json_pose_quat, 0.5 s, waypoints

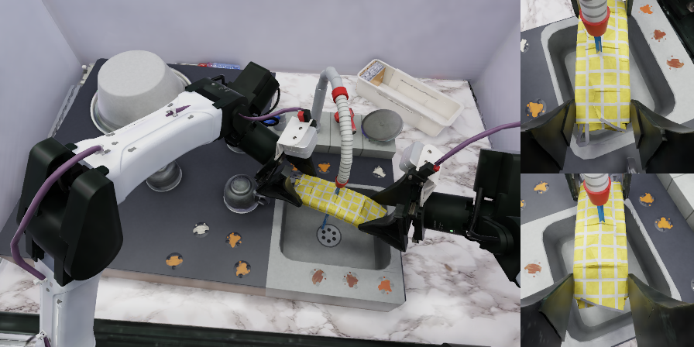R 251 -187 170, 40 83 -40, 90 -44 -3, 57. L 306 -73 161, -40 -82 -41, -90 43 1, 58. Camera 3 1 695, 52 1 -85, 1 -100 0
{"right": {"position": [0.251, -0.187, 0.170], "rotation": [0.299, -0.715, -0.434, -0.459], "gripper": 0.057}, "left": {"position": [0.306, -0.073, 0.161], "rotation": [0.464, 0.449, -0.709, 0.285], "gripper": 0.058}}

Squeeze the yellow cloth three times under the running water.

{"right": {"position": [0.255, -0.185, 0.168], "rotation": [0.262, -0.746, -0.459, -0.406], "gripper": 0.016}, "left": {"position": [0.308, -0.071, 0.163], "rotation": [0.413, 0.470, -0.739, 0.250], "gripper": 0.017}}
